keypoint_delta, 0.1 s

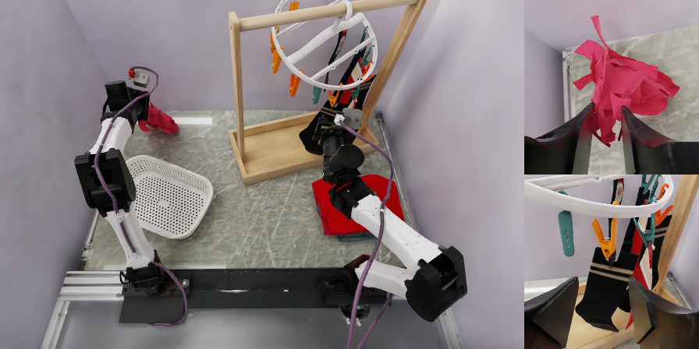R 211 588 546, 11 -19 98, 99 -2 -11, 52. L -420 774 751, -5 49 87, 97 22 -7, 28. Camera 957, 2 85 52, 100 -2 0

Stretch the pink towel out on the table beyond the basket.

R500500500495500501504500500 L531469500410464510466478493
